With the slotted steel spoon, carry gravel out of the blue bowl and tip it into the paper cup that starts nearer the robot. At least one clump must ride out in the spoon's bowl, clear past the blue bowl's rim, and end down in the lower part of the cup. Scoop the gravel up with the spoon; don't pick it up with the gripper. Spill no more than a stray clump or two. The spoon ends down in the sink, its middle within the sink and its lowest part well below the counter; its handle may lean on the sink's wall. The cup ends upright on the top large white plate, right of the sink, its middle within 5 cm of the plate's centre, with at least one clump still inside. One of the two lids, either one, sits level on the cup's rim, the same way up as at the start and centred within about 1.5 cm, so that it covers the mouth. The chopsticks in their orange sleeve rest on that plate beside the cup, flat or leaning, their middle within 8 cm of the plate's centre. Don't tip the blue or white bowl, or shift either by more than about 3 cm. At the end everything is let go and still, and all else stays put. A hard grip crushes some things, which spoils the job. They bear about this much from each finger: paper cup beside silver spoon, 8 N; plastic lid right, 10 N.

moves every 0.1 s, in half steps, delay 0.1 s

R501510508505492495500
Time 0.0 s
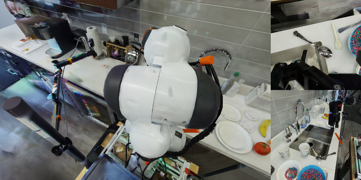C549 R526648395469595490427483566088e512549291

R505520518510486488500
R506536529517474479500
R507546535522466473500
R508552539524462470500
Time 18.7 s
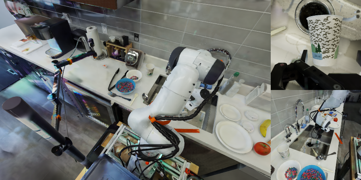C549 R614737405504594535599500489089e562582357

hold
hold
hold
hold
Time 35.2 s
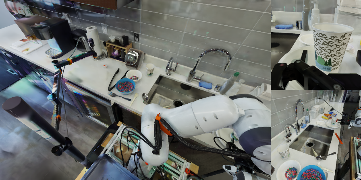C549 R663697319543506590590494458089e590587296

R361470546454462464500
R360482593459452468500
R362492623461444469500
R364500633463440471500
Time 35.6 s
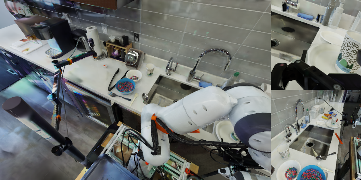C549 R645694320531517594593475473089e583577298

R365502629465438471500
R368500620467436470500
R370498610469436466500
R373496603471436464500
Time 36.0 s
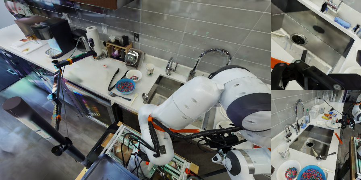C549 R622695343500531595591461513089e574567309

R374496595474434459500
R375496589478432457500
R378496580479430453500
R379498572483428450500
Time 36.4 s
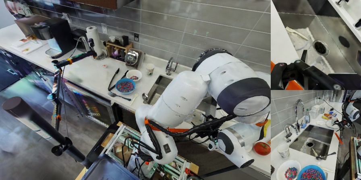C549 R603696358475545586573451547089e564560315

R382498565484424448500
R385498559488422445500
R388498552492420443500
R392498550494420442500
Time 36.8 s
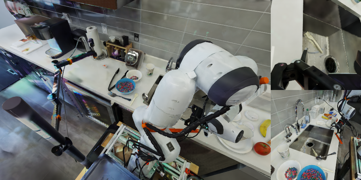C549 R585697369457559568537443573089e552555318

R395498543498420442500
R399498541500420443500
R404498538504420443500
R410496535506420443500
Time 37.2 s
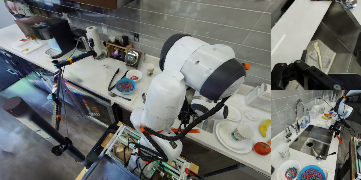C549 R568699377451574547490442581089e540551319

R414496533510418444500
R417494528510418444500
R421494526514418445500
R425494523517416447500
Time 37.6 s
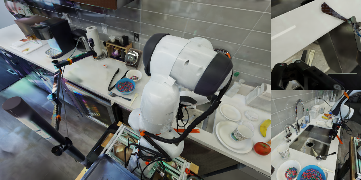C549 R555700382457585530446449567089e530549317

R426492523519416447500
R428492522519416447500
R429492524519416449500
R427492525517414449500
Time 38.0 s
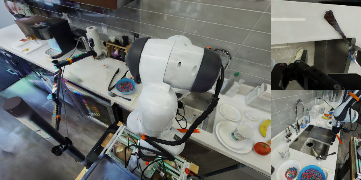C549 R544700385470593521413465535089e522548314

R425492527517414449500
R425494527517414449500
R437494523516428459500
R448494520514440468500
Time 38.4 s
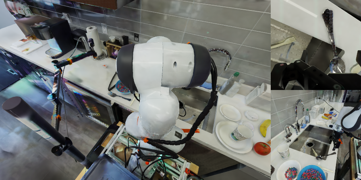C549 R532700389487597519401488495089e516548312

R471496512507460481500
R487496510505476489500
R495496509503486495500
R497496510504490497500
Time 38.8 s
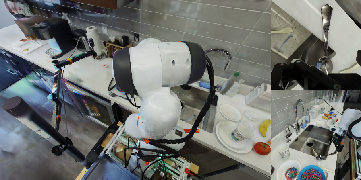C549 R528699389494598520403499477089e514548312

R497496508502492498500
R495496509502492498500
R495498509502494500500
R495498507
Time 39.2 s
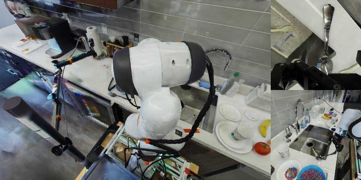C549 R528699390495598521403500474089e514548312

R495498507
R497498507
R501498506
R501500506
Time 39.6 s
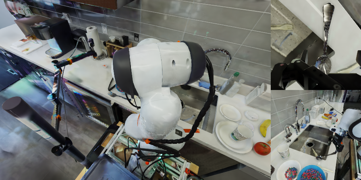C549 R527699390495598521404501472089e514548312

hold
hold
hold
hold
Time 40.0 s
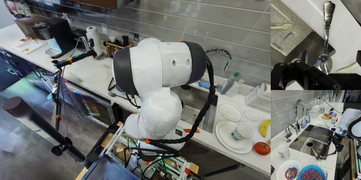C549 R528699391494597522404500473089e515548312

hold
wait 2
R499528504494500499460
R500554512490500497460
R500570516487500496460
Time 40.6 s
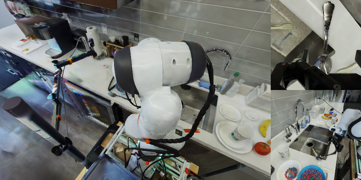C549 R527699391494598521404500473085e515548313

R499580520485500496460
R501574518488502498469
R502564516490504497478
R504548512494504499488
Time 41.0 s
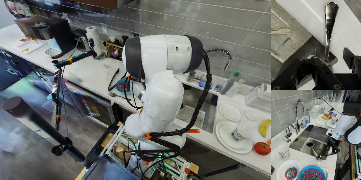C549 R527709392496599515404500471043e520551328

R501534510
R497522508
R497516507
R497508507
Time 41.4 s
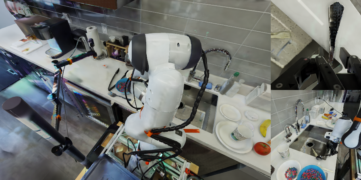C549 R528715393496599512404500472036e523554337

R497504505
R499500504
R498498502
R498496502
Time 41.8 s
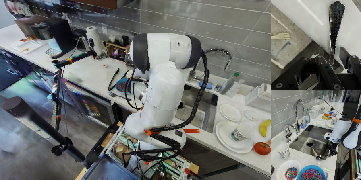C549 R528716393496599512404500473036e524555339

R498496502
R498496502
hold
hold
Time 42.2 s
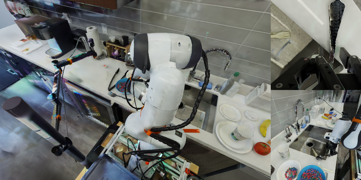C549 R527716394496599513404500473036e524555339

hold
R500498498500502500464
R500498498500502500464
R500498498500502500467
